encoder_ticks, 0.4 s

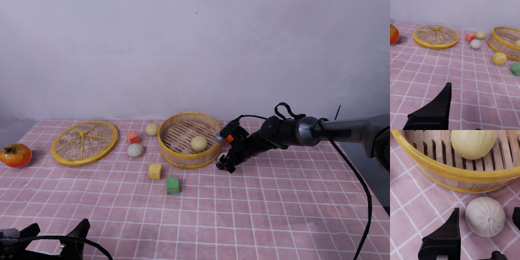R joints 21 118 -70 40 23 -62, 423 -85 23, 35 39 -85, 76 -65 1, 76. L joints -1 0 1 -3 28 -6, 169 289 122, 90 -4 -42, 1 -99 12, 100. Camera 13 26 522, 74 -1 -67, -1 -100 0
2289,3395,1248,2498,2309,1337,76,2034,2046,2057,2019,2364,1974,100

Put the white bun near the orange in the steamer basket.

2293,3399,1242,2491,2311,1341,76,2034,2046,2057,2019,2364,1974,100
